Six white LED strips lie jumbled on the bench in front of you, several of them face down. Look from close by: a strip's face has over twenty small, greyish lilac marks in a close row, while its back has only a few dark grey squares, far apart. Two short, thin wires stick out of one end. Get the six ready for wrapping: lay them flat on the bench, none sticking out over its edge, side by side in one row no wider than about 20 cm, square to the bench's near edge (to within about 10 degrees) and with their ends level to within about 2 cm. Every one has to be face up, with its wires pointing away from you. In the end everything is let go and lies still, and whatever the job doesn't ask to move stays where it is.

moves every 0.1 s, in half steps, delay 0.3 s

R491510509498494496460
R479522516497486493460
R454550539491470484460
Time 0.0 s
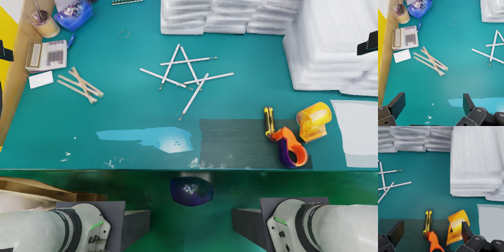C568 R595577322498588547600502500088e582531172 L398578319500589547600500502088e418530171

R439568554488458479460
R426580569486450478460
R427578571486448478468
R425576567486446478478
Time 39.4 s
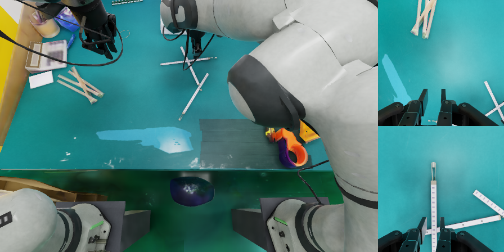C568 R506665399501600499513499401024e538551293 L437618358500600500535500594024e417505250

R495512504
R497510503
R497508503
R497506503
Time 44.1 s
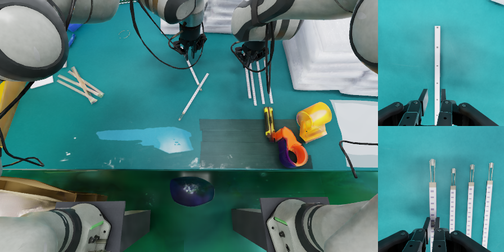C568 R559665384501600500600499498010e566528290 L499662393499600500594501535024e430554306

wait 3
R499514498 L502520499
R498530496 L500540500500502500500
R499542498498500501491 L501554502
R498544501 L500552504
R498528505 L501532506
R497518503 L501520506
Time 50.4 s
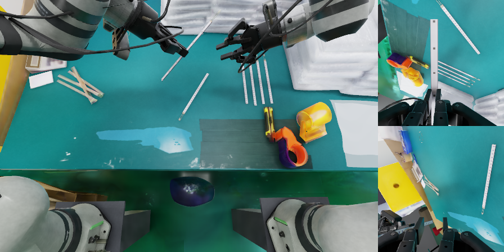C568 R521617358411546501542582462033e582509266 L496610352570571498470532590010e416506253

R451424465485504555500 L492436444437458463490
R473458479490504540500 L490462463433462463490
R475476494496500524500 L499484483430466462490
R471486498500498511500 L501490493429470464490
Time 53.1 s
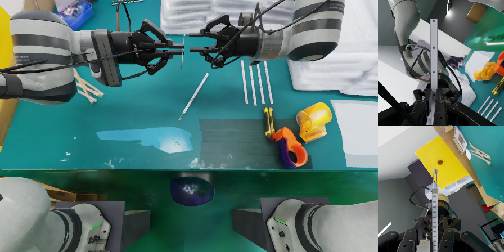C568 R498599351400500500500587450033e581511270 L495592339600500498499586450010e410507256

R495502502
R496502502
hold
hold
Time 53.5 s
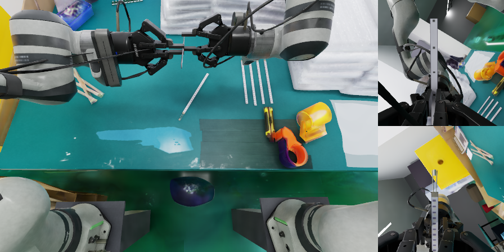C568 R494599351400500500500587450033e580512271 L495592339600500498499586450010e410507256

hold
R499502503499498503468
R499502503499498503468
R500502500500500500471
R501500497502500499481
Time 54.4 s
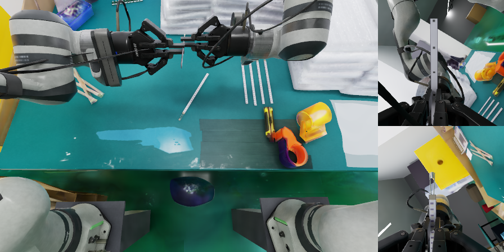C568 R493599351400500500500587450010e580512272 L495592339600499498500586450010e410507256

R500496500
R500496500
R500496500
hold
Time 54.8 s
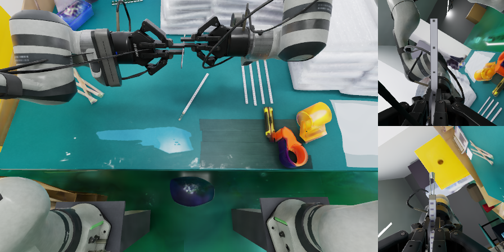C568 R493599351400500500500586450010e580512272 L495592339600500498499586450010e410507256

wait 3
L498504501501500502514
L498504501501500502514
R513498499 L483504501501500502514
R529508502 L471500498500500500506
R554522508503500488490 L441498500507500501500
R567534511506500480490 L423498504513502505500
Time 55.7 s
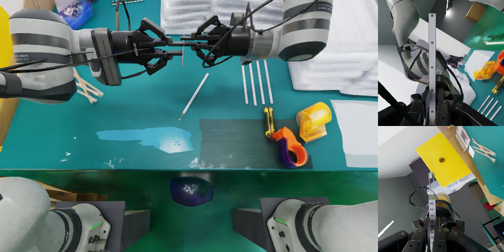C568 R493598351400498499498586450010e580512272 L494592339600501499498587450021e409507256

R565554528511500462490 L425506514533506520500
R559572537516498449490 L440512523552508532500
R556588547518496439490 L452516530562514540500
R561590552518494437490 L452520530567518542500
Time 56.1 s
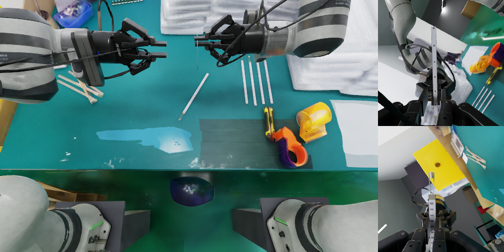C568 R504601353400507500507588453010e582512270 L481594341600506499494590458024e409506254

R567594551519492434490 L443522535566524540500
R566592554519490434490 L442524533563528542500
R565592552517488435490 L447524533559536543500
R570594552515486436490 L448522535557540544500
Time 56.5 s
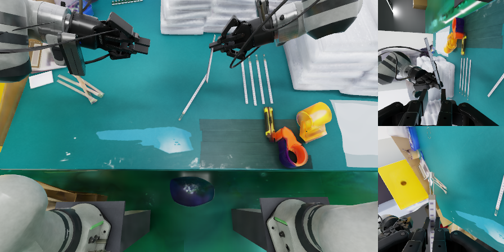C568 R517617362412548500545582465010e581511269 L469599347593536499464593505024e414505251

R571592556512486435490 L449522534554546541500
R571588556510484436490 L447524533549548541500
R569586556510482434490 L445526534545554541500
R572584557508482435490 L446524536541556543500
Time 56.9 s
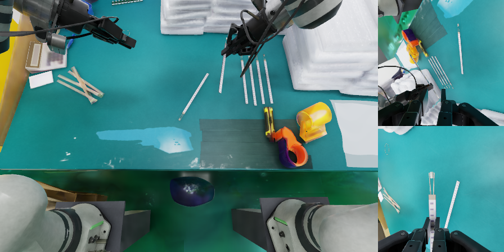C568 R529633371438578501576561478010e579513273 L458604354578562499446568549024e416505250

R561576552506484445490 L448524535535558543500
R550570543505486454490 L445526534531562545500
R530562528505492472490 L446526536524566544500
R515560518502496486490 L444526536519566542500
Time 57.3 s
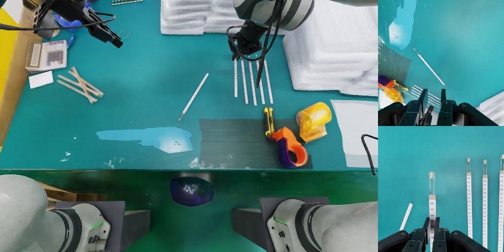C568 R545652382483599501598517493010e571521283 L444610362550587500462522590024e413506253

R502560510 L446524536512564541500e472516541
R503562512 L448522530509560540500e488514536
R498548510 L468514521502542530500
R497532508 L475508513499524518500
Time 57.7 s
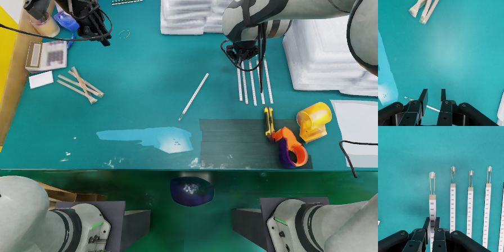C568 R550665385500600501600500497010e565529290 L432616370519598500508498600024e406508259

R498512510 L485504505499510507500
R499508507
R499510507 L503498497
R498510505 L503498497
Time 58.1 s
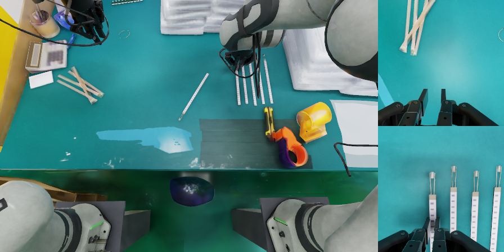C568 R551673386501600501600499497010e564533294 L426619374501600500534499594024e403510264

R497506508 L501498497
R497504508 L501498497
R499504507
R498504505
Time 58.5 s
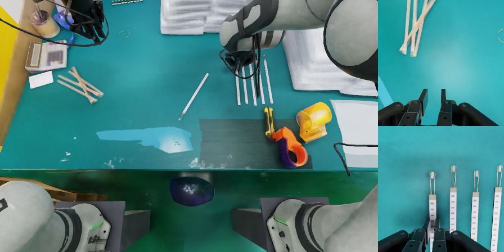C568 R551674386501600501600499497010e564534295 L425619374500600501535499593024e403510264

R497504503
hold
hold
hold
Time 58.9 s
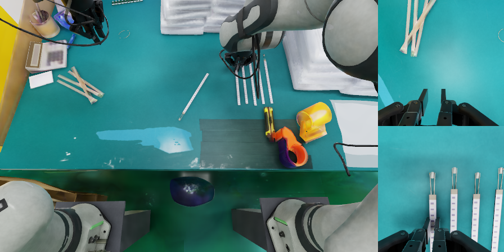C568 R551674386501600502600499498010e564534295 L425619374500600500535499594024e404510264

hold
R501500502500500500514
R501500502500500500514
R502486499500500500514
R499472498500500500505
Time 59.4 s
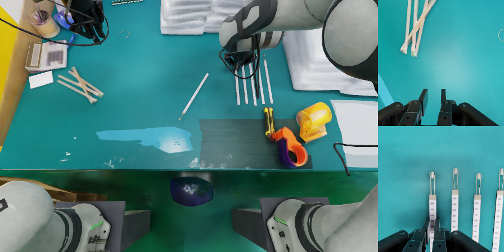C568 R550674387501600502600499498010e564534295 L425619374500600500535500594024e404510264

R492452493500486500500
R487444486500474500500
R468462473499446498500
R455482463499420498500
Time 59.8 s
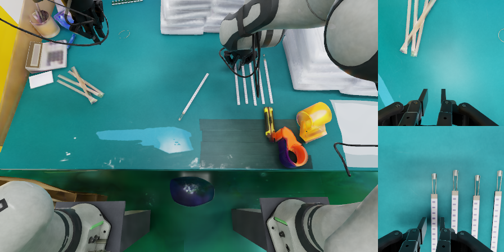C568 R550671387501600502600499500024e564533294 L425619374500600500535500594024e404510264

R443494458499410498500
R446488459500404500500
R444484459500402500500
R444486459500402500500
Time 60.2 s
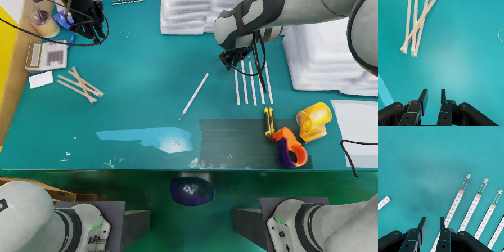C568 R542665381501600502589498546024e565528289 L425619374500600500535500594024e404510264

R445488461499404498500
R444488459499404498500
R444486459500402500500
R446486459500402500500
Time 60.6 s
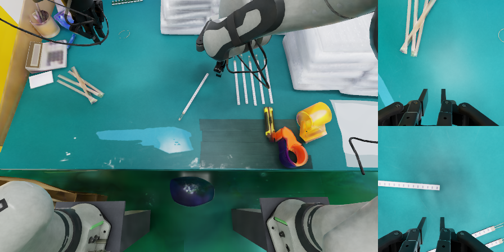C568 R530664374500600502542498591024e566525287 L425619374500600500535500594024e404510264

R447486460500402500500
R445486461499402498500
R453488464499416498500
R461488472500428500500
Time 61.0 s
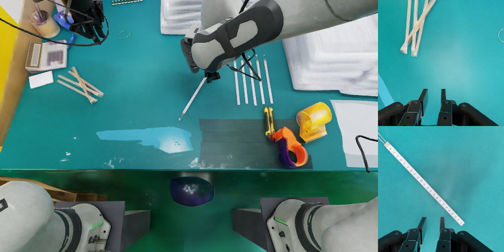C568 R516662364499600501460499592024e566523285 L425619374500600500535500594024e404510264

R480498485500454500500
R494508492500480500500
R502514499500492500500
R501512502
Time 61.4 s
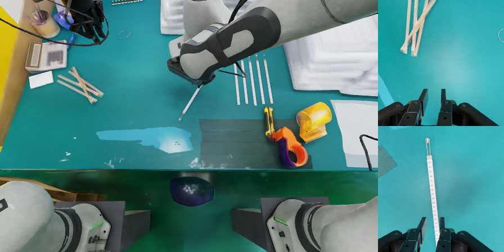C568 R505660357499600500416499554024e566523285 L425619374500600500535500594024e404510264

R502502504
R502496504
R503496503
R503496501
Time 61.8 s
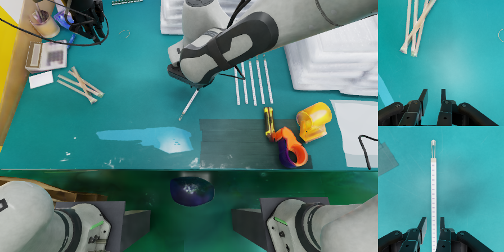C568 R505663356498600499413499549024e566524286 L425619374500600500535500594024e404510264

R503496501
R503496501
R503496501
hold
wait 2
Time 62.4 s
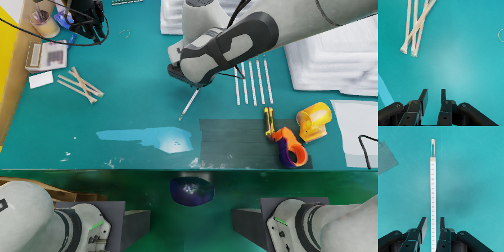C568 R505663357498600499413499549024e566524286 L425619374500600500535500594024e404510264

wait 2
R500518496
R500536491
R499550492
R498550496
R498534501
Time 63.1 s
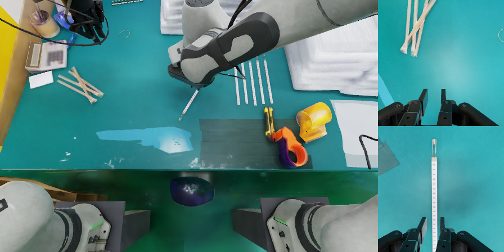C568 R505664356499600499413499549024e566525287 L425619374500600500535500594024e404510264

R497522503
R498512505
R498510505
R499508503
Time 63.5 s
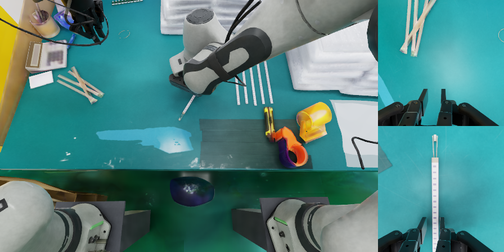C568 R505673355499600499413499549024e565528290 L425619374500600500535500594024e404510264

R497506503
R497504503
R499504503
R499504503
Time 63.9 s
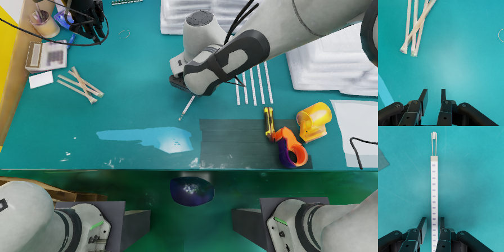C568 R505674355499600499413499549024e564529291 L425619374500600500535500594024e404510264

R499504503
R499504503
hold
hold
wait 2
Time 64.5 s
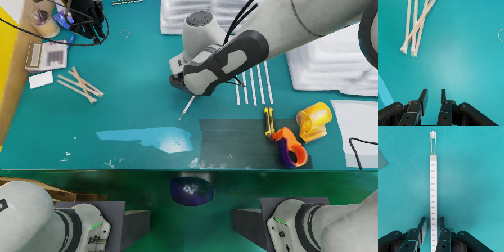C568 R505674355499600499413499549024e564529291 L425619374500600500535500594024e404510264

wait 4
R500504500500500500476
R500502500500500500476
R500502500500500500479
R499498498500500500489
R499484498500500500491
R499470498500500500491
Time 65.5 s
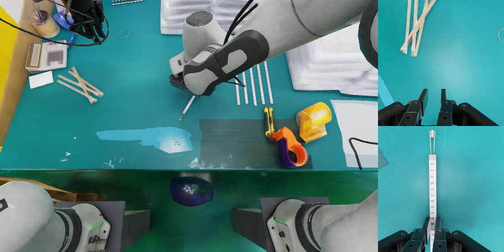C568 R505674355499600500413499549011e564529291 L425619374500600500535500594024e404510264

R506448499500510500491
R513436499499520498491
R527456507500548500491
R534480511498572501491
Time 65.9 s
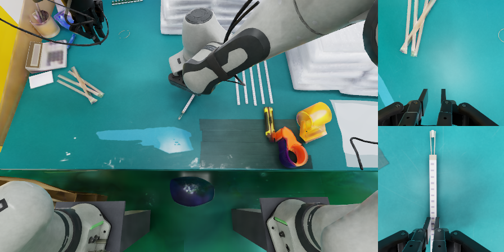C568 R505671356499600500413499550010e564528290 L425619374500600500535500594024e404510264

R546500519500586500491
R547496521500592500491
R544492520503594501491
R545492517503594501491
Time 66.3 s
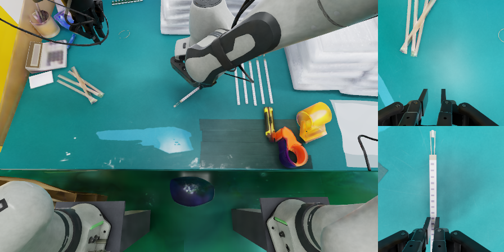C568 R511664359499600500442499581010e566523285 L425619374500600500535500594024e404510264

R546494519503594501491
R543494518501594502491
R544492520501594502491
R546494519501594502491
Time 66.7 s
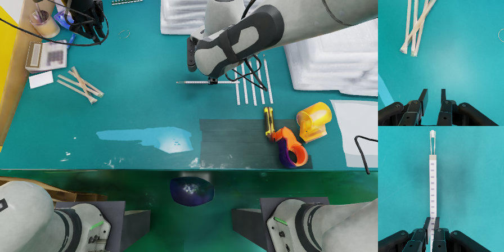C568 R521664364499600502510498599010e566523284 L425619374500600500535500594024e404510264

R544494520501594502491
R544494520501594502491
R541494519501588502491
R539494518501584502491
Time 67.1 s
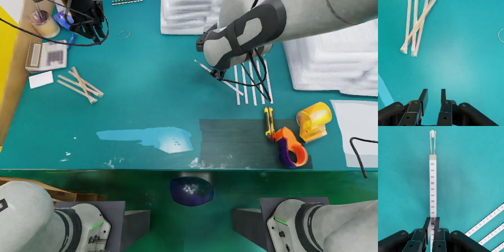C568 R531664369500600503574498568010e565522283 L425619374500600500535500594024e404510264

R527504512501560502491
R515514509501538502491
R502532504501518502491
R498542501
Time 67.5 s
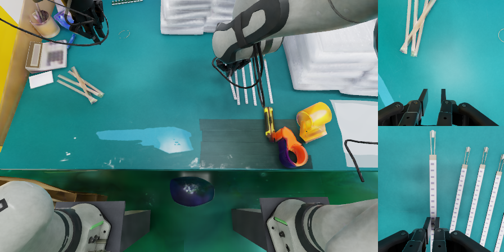C568 R541664373501600504599498510010e564523284 L425619374500600500535500594024e404510264

R497534499
R496520500
R496504500
R496502500
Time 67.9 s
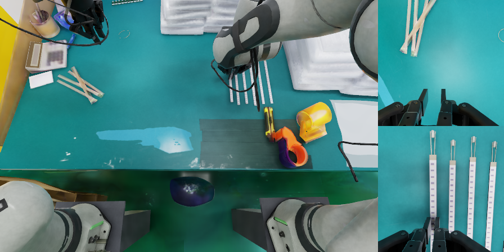C568 R542670373502600504600498498010e563526286 L425619374500600500535500594024e404510264

R497504499
hold
hold
hold
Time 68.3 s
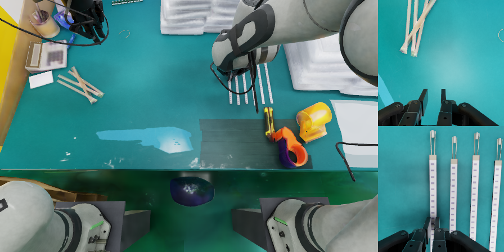C568 R542673373502600504600498498010e562527288 L425619374500600500535500594024e404510264

hold
hold
hold
hold
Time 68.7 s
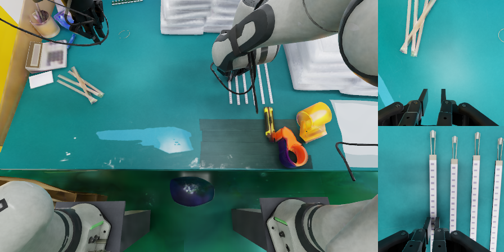C568 R542673374502600504600498498010e562528288 L425619374500600500535500594024e404510264

hold
hold
hold
hold
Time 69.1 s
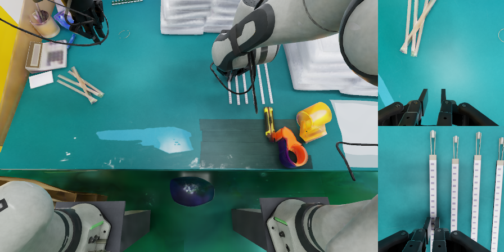C568 R542673373501600504600499498010e562528288 L425619374500600500535500594024e404510264

hold
R500500500498500501515
R500500500498500501515
R501488502500500500515
R498476501500500500506
R511458495
R526448490
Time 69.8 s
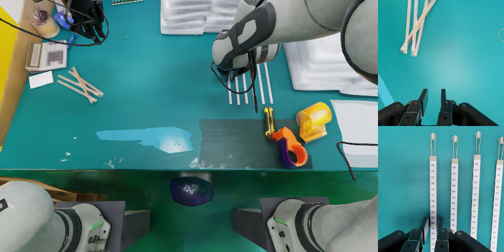C568 R542673374501600503600499498022e563527288 L425619374500600500535500594024e404510264

R563458480
R588474471497500499500
R610484466
R613482469497502499500
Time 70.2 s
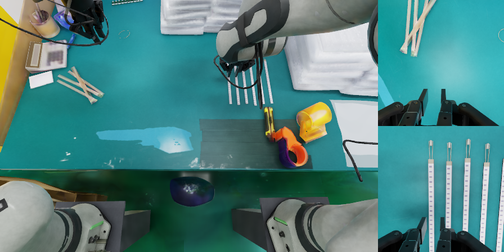C568 R545664373500600503600500498025e565522284 L425619374500600500535500594024e404510264

R594482470
R577486476
R540500486
R519512494
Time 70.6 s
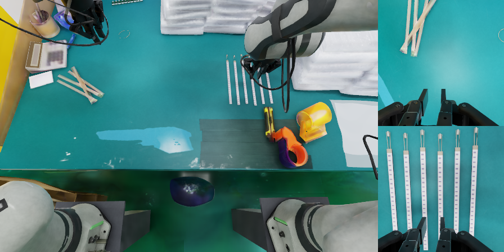C568 R567660366501600501600499497025e573517278 L425619374500600500535500594024e404510264

R502518499
R501516502
R501508502
hold
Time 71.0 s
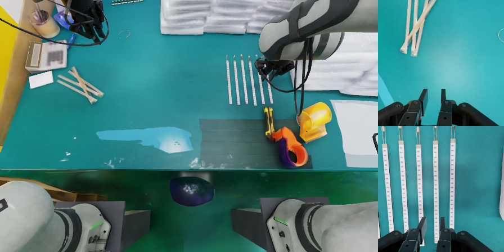C568 R575660363501600501600499497025e576515276 L425619374500600500535500594024e404510264

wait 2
R500512524
R502524548
R502540554
R503544540498498501500
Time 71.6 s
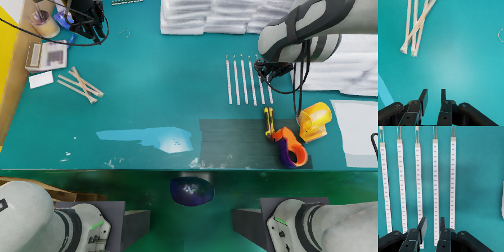C568 R576662364501600501600499497025e576517278 L425619374500600500535500594024e404510264

R500540520
R499538507
R500530500
R498520501
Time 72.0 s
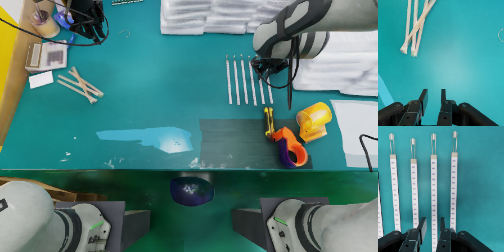C568 R576669372501600501600499498025e575523286 L425619374500600500535500594024e404510264

R499506503
R500500500
hold
hold
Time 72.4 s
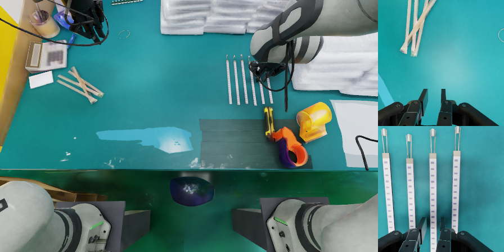C568 R576674373501600501600499498025e575526290 L425619374500600500535500594024e404510264

hold
R499502498
R499504498
R499504498
R499504498
R499504498
R499504498
R499504498
R499504498
R499504498
R499504498
R499504498
R499504498
R499504498
R499504498
R499504498
R499504498500500500476
R499504498500500500476
R502504499500500500479
R506504499499500498488
R506490499499500498491
R504476498499500498491
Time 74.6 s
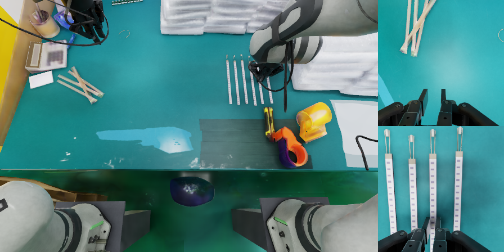C568 R575674373500600501600500498011e575526290 L425619374500600500535500594024e404510264

R500456496500500500491
R493442490503500501491
R496482491
R499526494
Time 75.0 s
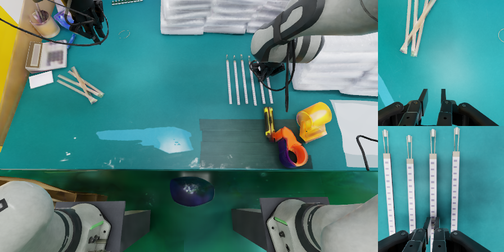C568 R576672372501600501600499498010e575525289 L425619374500600500535500594024e404510264

R502544504
R497528508
R496502506
R497498503
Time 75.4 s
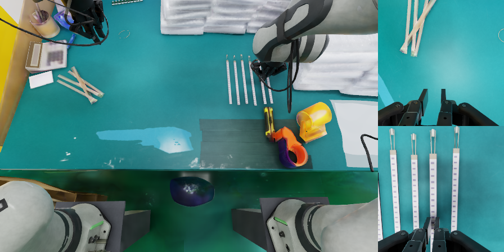C568 R576670370501600502600499498010e575522286 L425619374500600500535500594024e404510264

R499500503
R499502503
R500500504
R498500505
R497500503
R497500503
R500500504
